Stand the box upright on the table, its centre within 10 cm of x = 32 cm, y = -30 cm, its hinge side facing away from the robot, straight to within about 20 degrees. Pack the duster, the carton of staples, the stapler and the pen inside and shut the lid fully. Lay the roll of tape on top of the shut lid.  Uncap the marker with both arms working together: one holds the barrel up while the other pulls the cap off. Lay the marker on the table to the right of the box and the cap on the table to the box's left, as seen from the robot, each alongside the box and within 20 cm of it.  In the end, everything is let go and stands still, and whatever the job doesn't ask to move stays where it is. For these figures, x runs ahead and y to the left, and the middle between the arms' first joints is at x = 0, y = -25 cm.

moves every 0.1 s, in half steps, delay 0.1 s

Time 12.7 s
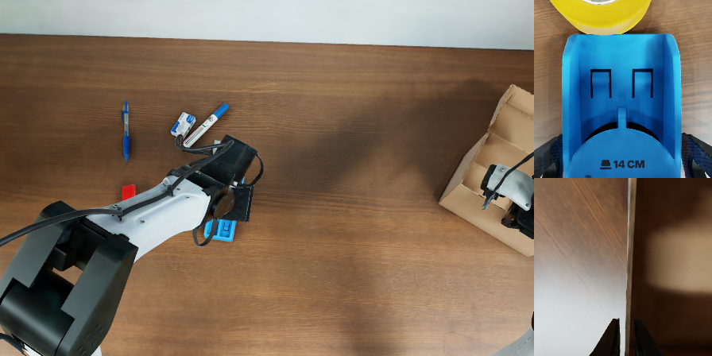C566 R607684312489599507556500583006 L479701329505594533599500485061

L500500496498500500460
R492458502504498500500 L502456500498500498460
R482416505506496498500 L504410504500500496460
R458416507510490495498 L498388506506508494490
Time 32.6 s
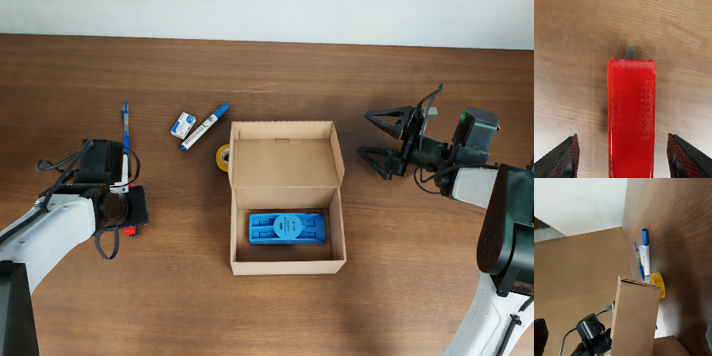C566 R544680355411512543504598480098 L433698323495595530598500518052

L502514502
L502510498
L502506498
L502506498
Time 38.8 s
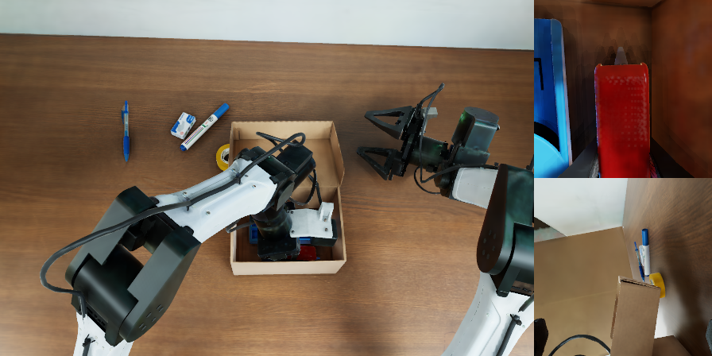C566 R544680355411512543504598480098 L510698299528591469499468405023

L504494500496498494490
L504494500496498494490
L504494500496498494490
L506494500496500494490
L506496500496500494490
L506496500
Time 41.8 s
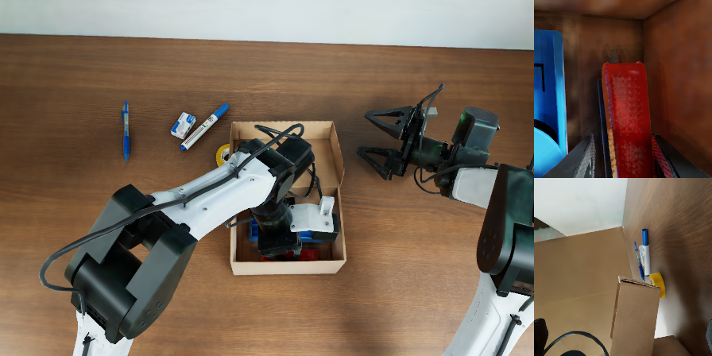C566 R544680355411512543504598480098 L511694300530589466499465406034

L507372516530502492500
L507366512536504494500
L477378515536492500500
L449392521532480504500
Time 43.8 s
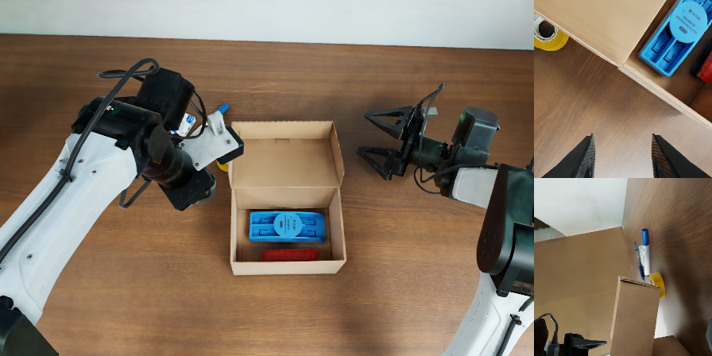C566 R544680355411512543504598480098 L472664321529595510559491420034

L442504560504458506500
L451504547502464504500
L449504549502462506500
L445504556504458506500
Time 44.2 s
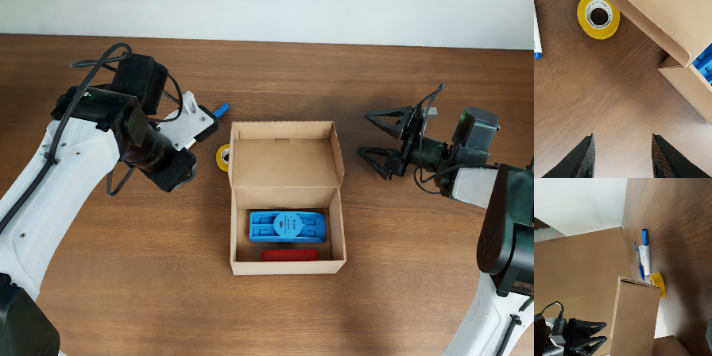C566 R544680355411512543504598480098 L464665329525596516573492432034

L453502549504464506500
L447504547504462506500
L443502554504458504500
L451502545504464504500
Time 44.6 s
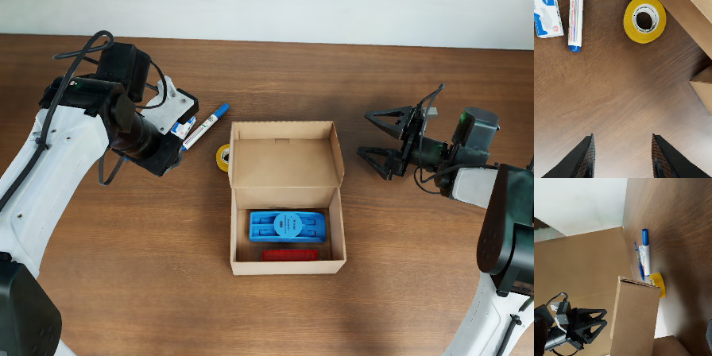C566 R544680355411512543504598480098 L457666337521596521584494446034

L447504547502462506500
L445502554502458506500
L451502547504464506500
L445504548504460506505
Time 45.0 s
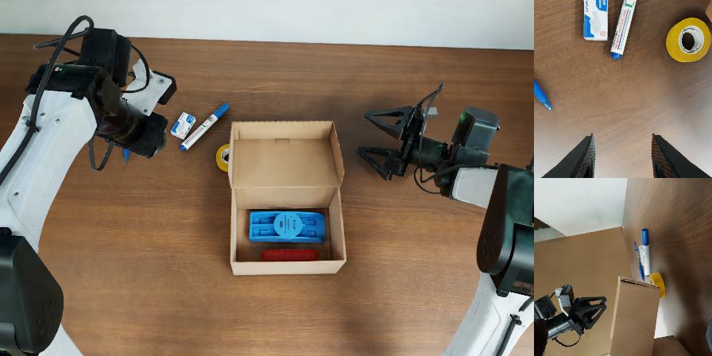C566 R544680355411512543504598480098 L449667345516596525592495461034

L439504552504458506505
L449502545504464504500
L443506546502460506500
L439504550500456506500
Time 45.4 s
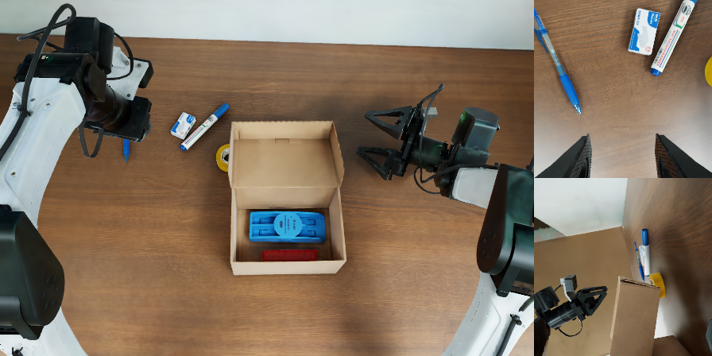C566 R544680355411512543504598480098 L441668352510595528597496477038

L448504539500462506500
L446510535500462506500
L450510533500466506500
L450510537500466506500
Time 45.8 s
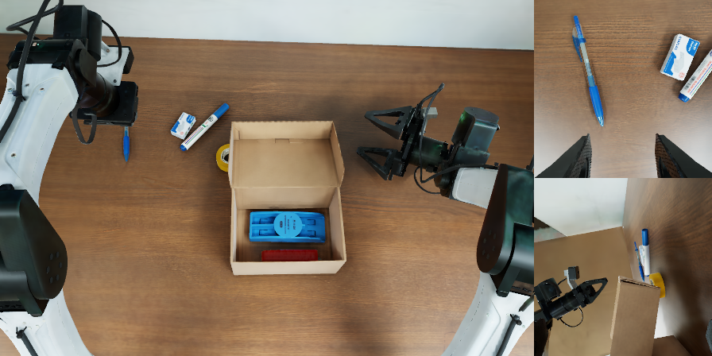C566 R544680355411512543504598479098 L434670359505595530600497494038

L458510527500470504500
L469516516500478504500
L479520509500484504500
L482522507502486504500
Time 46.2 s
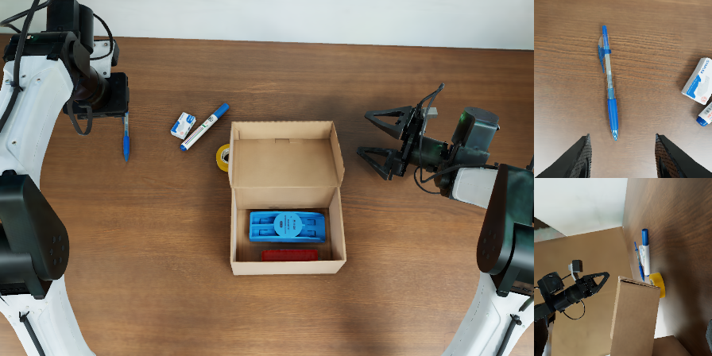C566 R544680355411512543504598479098 L429672363501595530600497505038

L484524503500488504500
L486528497496490504500
L485536491494490504500
L485540491494490504500
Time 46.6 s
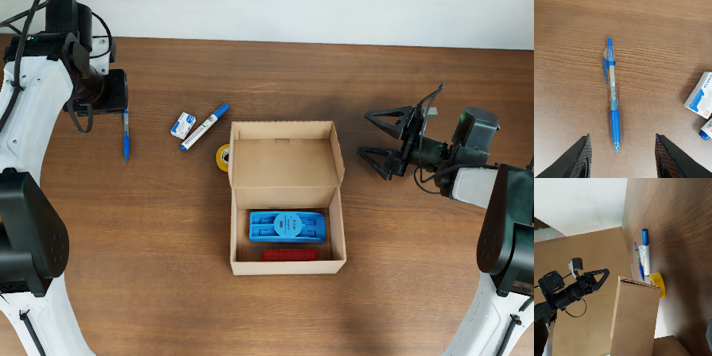C566 R544680355411512543504598479098 L428672366500594533600497508038

L485540489494490504500
L487534487492490504500
L489528487492492504500
L489524487494492504500
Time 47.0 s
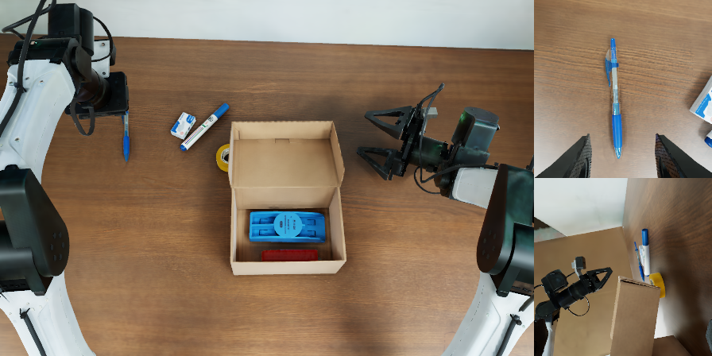C566 R544680355411512543504598479098 L427675366499594533600497509038

L491520489494494504500
L491520487494494504500
L491518489494494504500
L493516488494494504500
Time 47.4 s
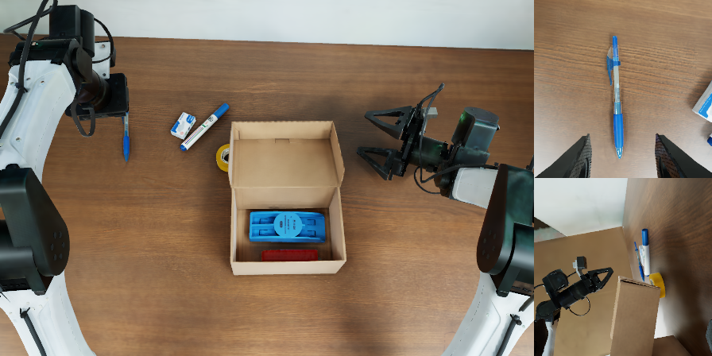C566 R544680355411512543504598479098 L427676366498595532599498510038

L496510494
L498506496
L500504498
L502504498
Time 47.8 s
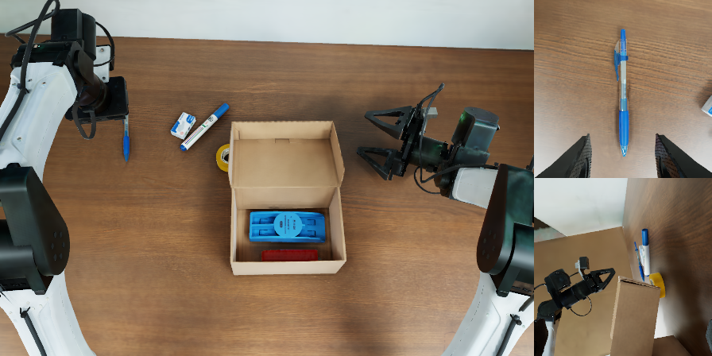C566 R544680355411512543504598479098 L426677365496595531599500513038

hold
hold
hold
hold
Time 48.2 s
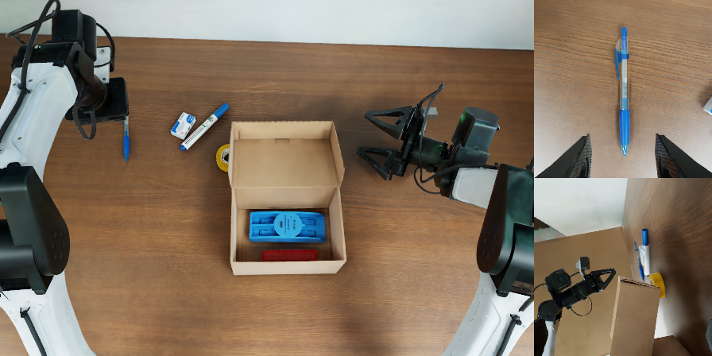C566 R544680355411512543504598479098 L426678364496595530599500513038

L502530502
L500560506496500498500
L500576504492500499500
L498576506492500499500
L499560510
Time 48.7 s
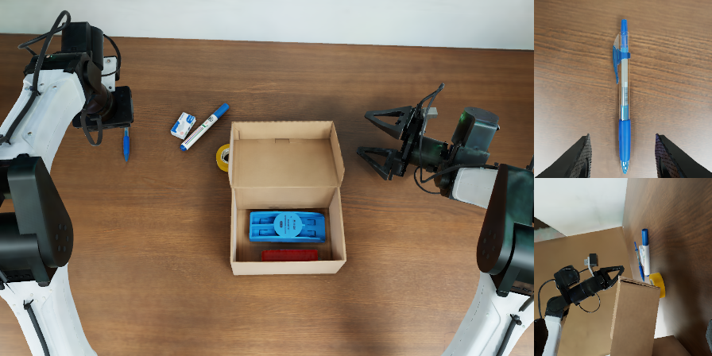C566 R544680355411512543504598479098 L426687365496596528599500513038

L497546512
L497536510
L497530508
L496522506
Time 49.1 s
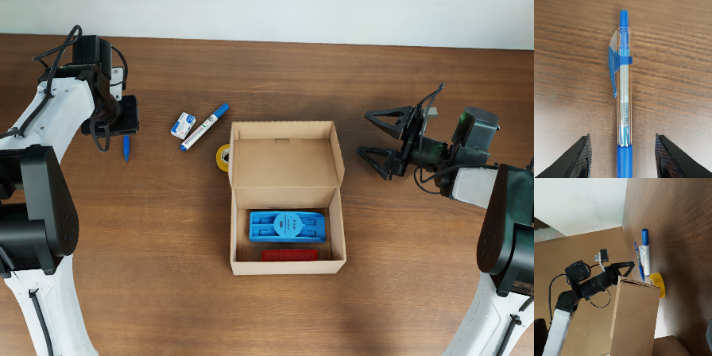C566 R544680355411512543504598479098 L426696367496596527599500513038

L497518508504500500500
L497514512
L497512512504500500500
L497514512504500500500
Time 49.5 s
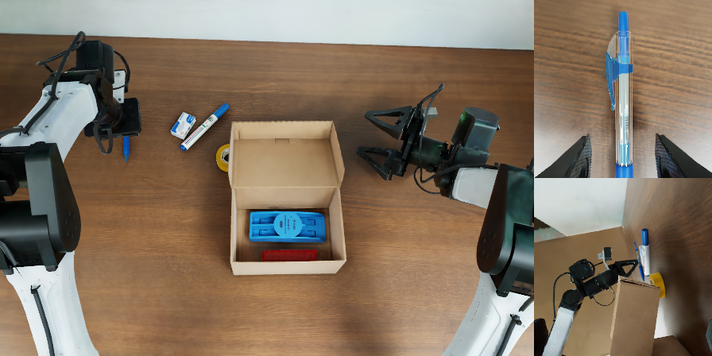C566 R544680355411512543504598479098 L426699368496596528599500513038

L495510516506500500500
L497508510
L496506504
L496502502
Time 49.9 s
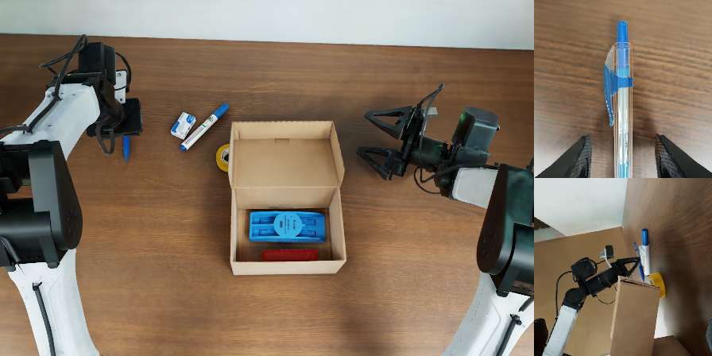C566 R544680355411512543504598479098 L425701370496595530599500513038

L496502502
L496502502
L496502502
L496502502
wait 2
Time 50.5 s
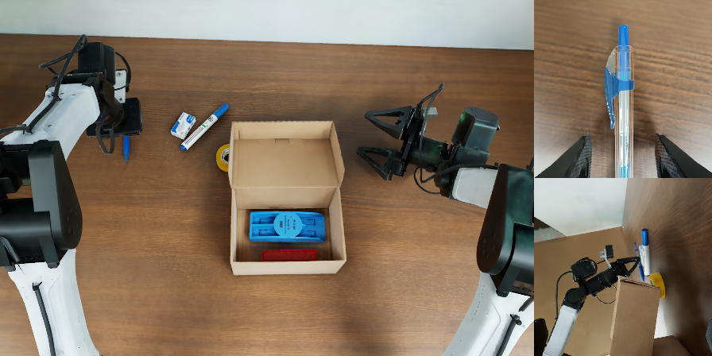C566 R544680355411512543504598479098 L425701370496595530599500513038

hold
L498502500500500500461
L498502500500500500461
L506504498500500498485
L510504497500502498491
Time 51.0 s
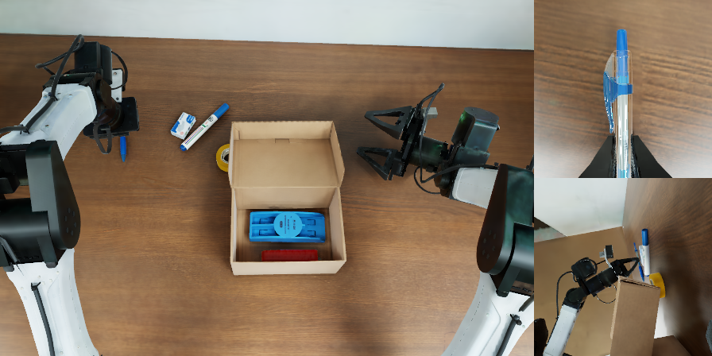C566 R544680355411512543504598479098 L423701370494595531599501515010

L510504497500502498491
L510504497498502498491
L508456498502502498491
L508408501506502498491
L525368484508512500491
L541330481516522501491
L534342500524520501491
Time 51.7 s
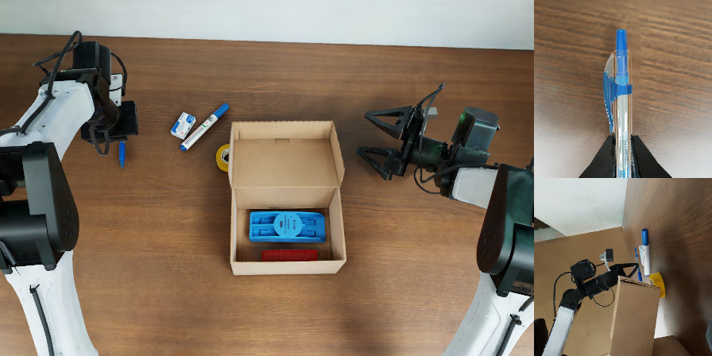C566 R544680355411512543504598479098 L425697365496597524599501513009

L551356485524532502491
L562386458516542503491
L574394433510554503491
L580384431514558503491
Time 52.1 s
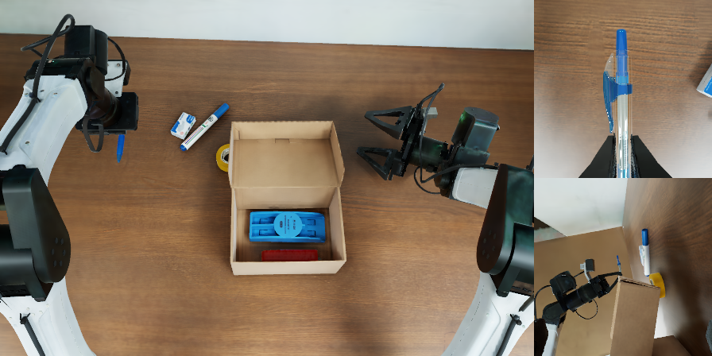C566 R544680355411512543504598479098 L432681360500596529600500498009

L576380431518560503491
L574384429516560503491
L570402432516556503491
L566420436516554503491
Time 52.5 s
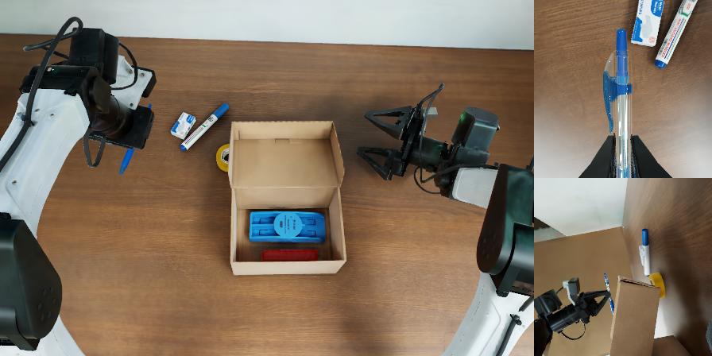C566 R544680355411512543504598479098 L442670349507595529597500474009

L555436444514544501491
L555448444514542501491
L558456440514542501491
L555458446514538501491
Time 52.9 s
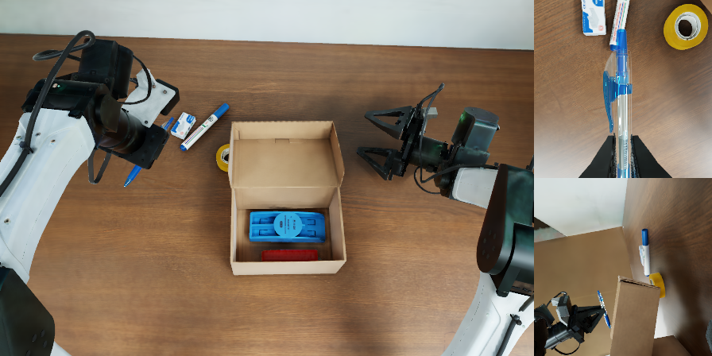C566 R544680355411512543504598479098 L450665339513595529588502453009

L557458446516540499491
L557460442516540499491
L555462444514538499491
L559462446516540499491
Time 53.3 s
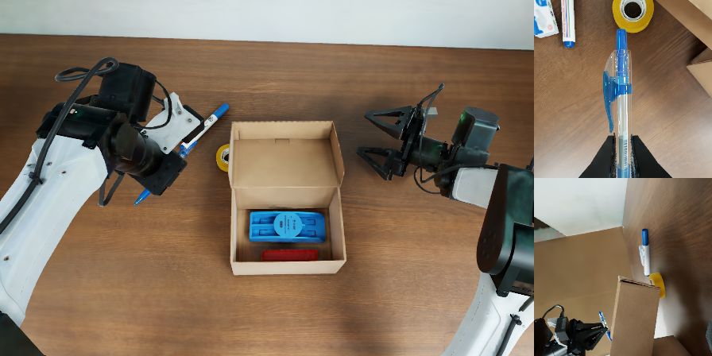C566 R544680355411512543504598479098 L460664328519595526576503434009

L561464442516540499491
L555466448514536499491
L561468456514538497491
L567476458512540499491
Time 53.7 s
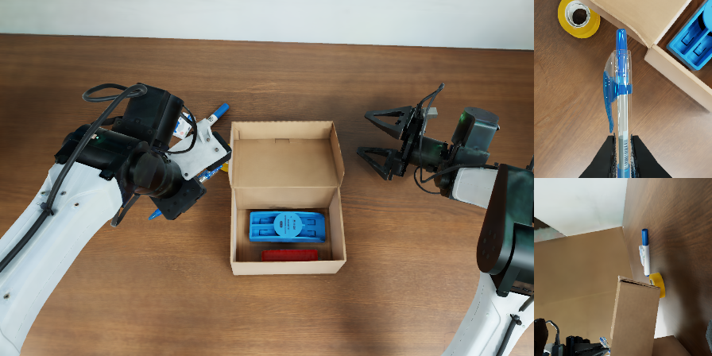C566 R544680355411512543504598479098 L469664319522595523562505421009

L562480464510536499491
L569470480512536497491
L576462495514536495491
L582460503516536493491
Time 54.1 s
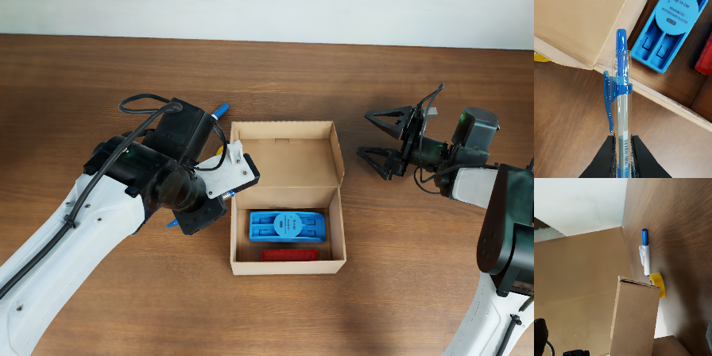C566 R544680355411512543504598479098 L477665314525595520548506412009

L591460506514538493491
L595462506512540495491
L586466505512536495491
L584470501510538495491
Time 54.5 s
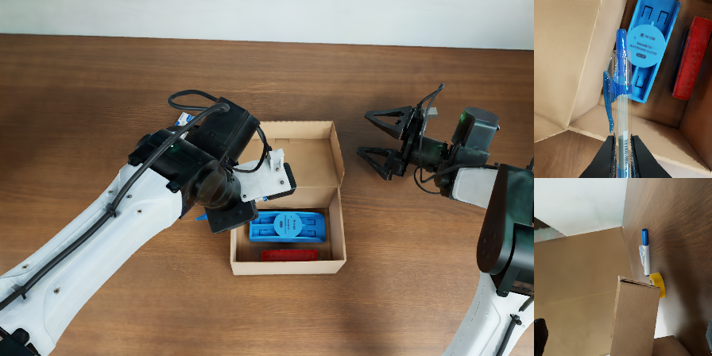C566 R544680355411512543504598479098 L490665313528595516531507405009

L588468503512538495491
L586466505512536493491
L572492505514532495491
L559516510518528497491
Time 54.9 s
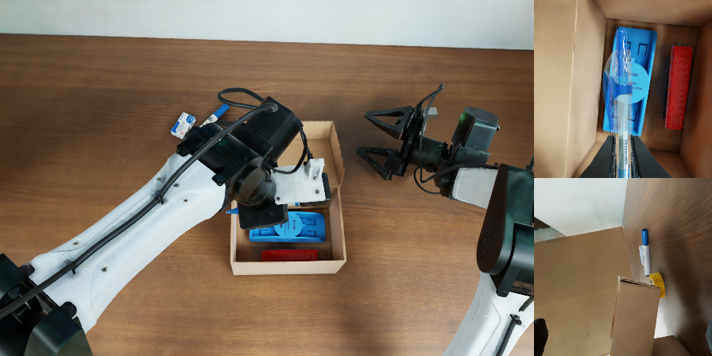C566 R544680355411512543504598479098 L504667313530595511511508401009

L555536513520526499491
L534530504514520503491
L512544503514512505491
L505548514518506503491
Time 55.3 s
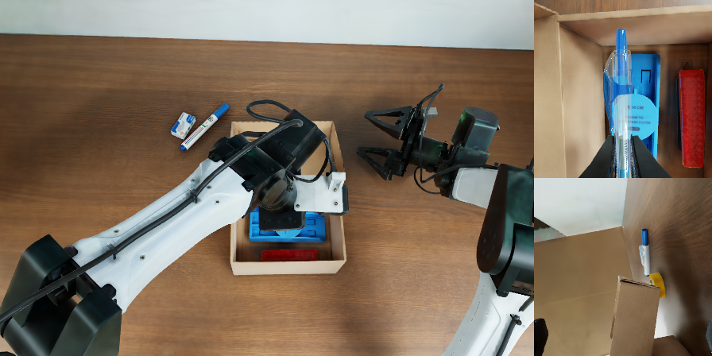C566 R544680355411512543504598479098 L511674315533594514500514401009

L499554514518504503491
L497550510516504505491
L498526506512502505491
L498514506508502503491
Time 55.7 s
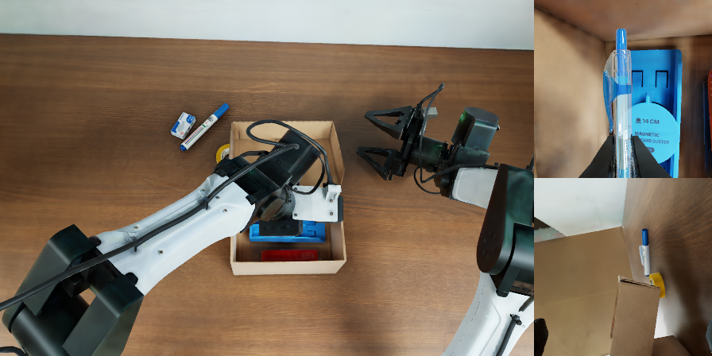C566 R544680355411512543504598479098 L511685317532593520499521402009

L501510510508502501491
L499512508506500500491
L495514508
L497508510
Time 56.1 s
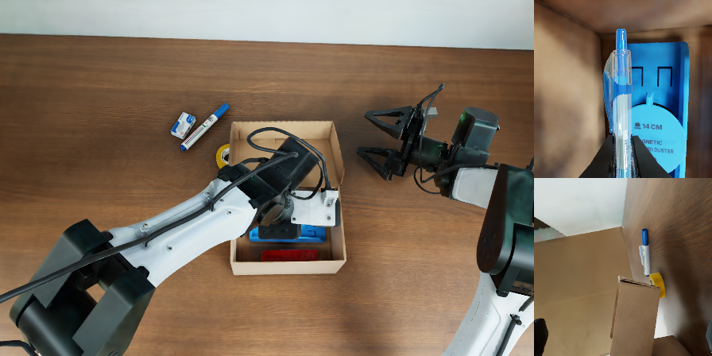C566 R544680355411512543504598479098 L511689317532593521499522402009

L499504510506500502491
L497502512506500502491
L495502512506500500491
L495500512506500500491
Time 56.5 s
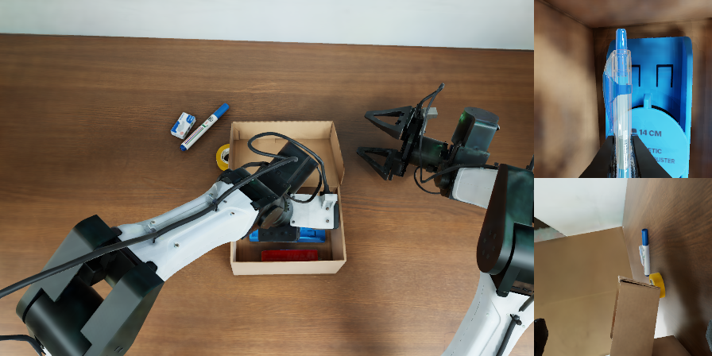C566 R544680355411512543504598479098 L511693317531593520498522402009

L495496512
L495496510
L495494510
L493494510
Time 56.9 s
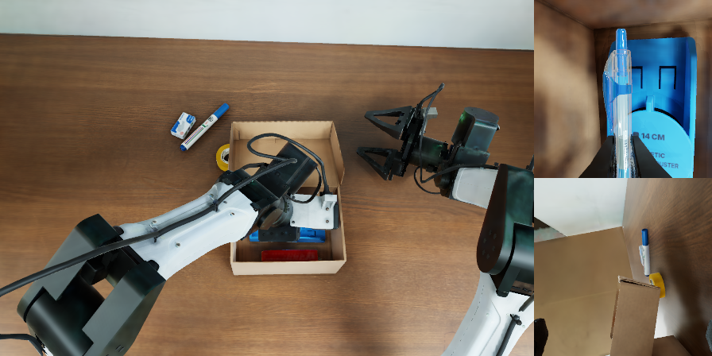C566 R544680355411512543504598479098 L511693318532592521498523403009

L493494510
L495494508
L496496506
L496496506
L498496504
L498496504502498500514
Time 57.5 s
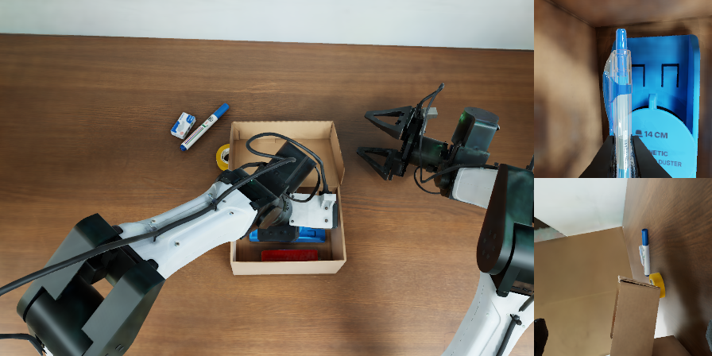C566 R544680355411512543504598479098 L511693318532592521498523403009

L498496504502498500511
L498496502502498500508
L500498494
L500498494
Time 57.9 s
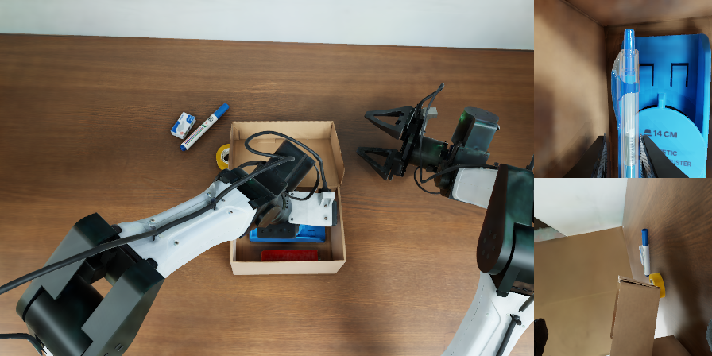C566 R544680355411512543504598479098 L510693319532592523499525403020

L500498494
L504456500502500498500
L508416505506500496500
L516382505503500492500
L531354512503502482500
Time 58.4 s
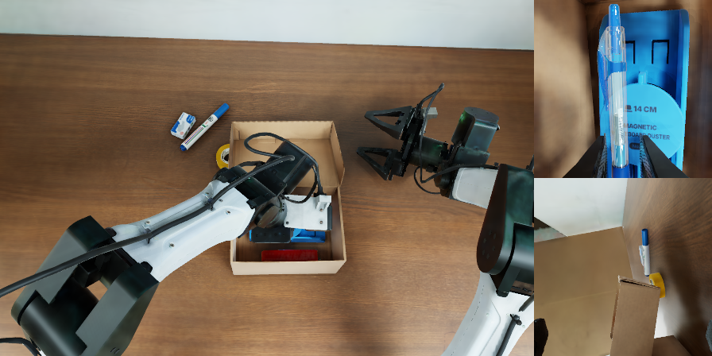C566 R544680355411512543504598479098 L507691316526595519498520402020

L526340502497500478500
L517344489489496479500
L491382487489486481500
L471418488493478480500
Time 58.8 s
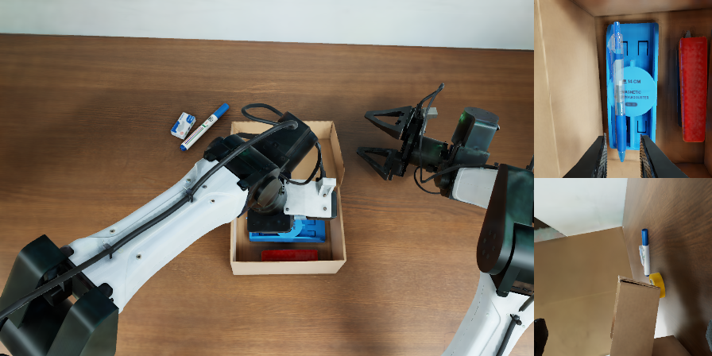C566 R544680355411512543504598479098 L505673314525596512499513401020

L449448483493474484500
L459468481491478489500
L455474489495476488505
L448476501499470488505
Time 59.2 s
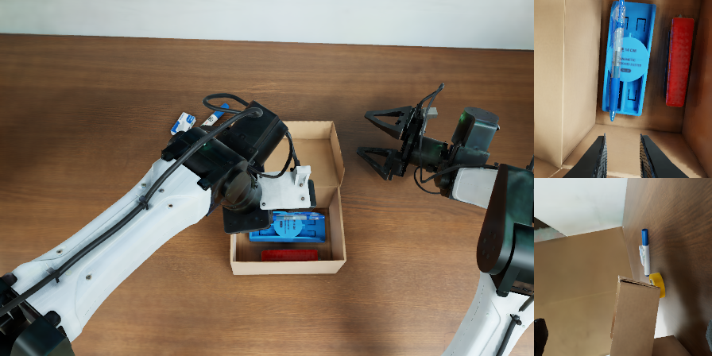C566 R544680355411512543504598479098 L496667312526596512511509401021

L440472506501468488500
L441470524503464486500
L442474534503462488500
L456480533501468488500
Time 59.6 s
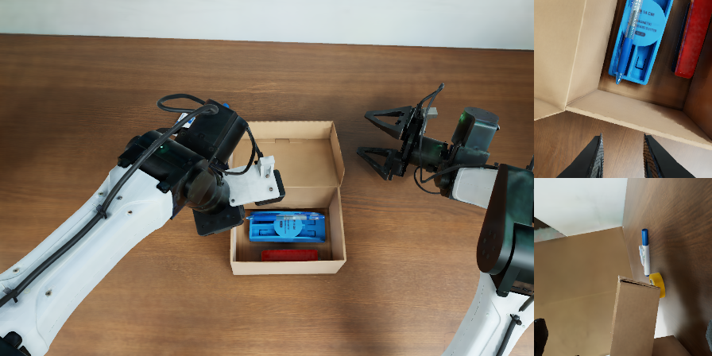C566 R544680355411512543504598479098 L483666313524596515529508405024

L467482548501470488506
L474482564503470488506
L475482582503468488500
L494482568505478490500
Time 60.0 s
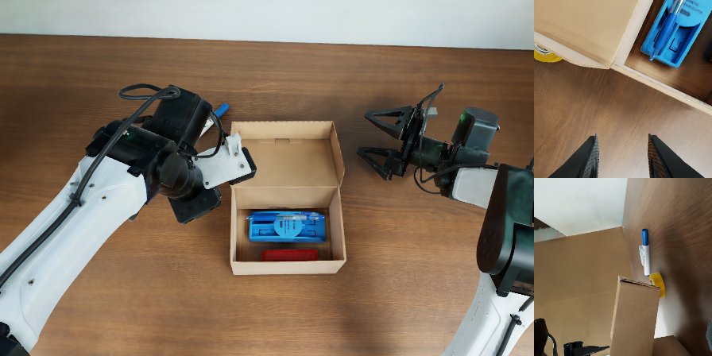C566 R544680355411512543504598479098 L475666318522596518543506410029

L494484570505476490500
L489484579505472490500
L478486594505468490500
L472490596503464490505
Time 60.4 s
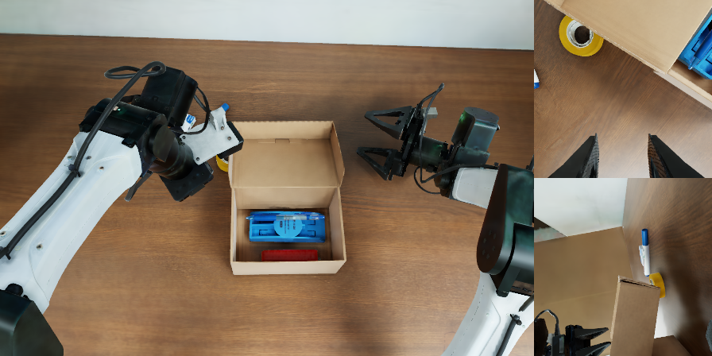C566 R544680355411512543504598479098 L470667329521596520557505418030

L472490596503464492505
L474492592503464492500
L472492590504464494500
L470494590502464494500
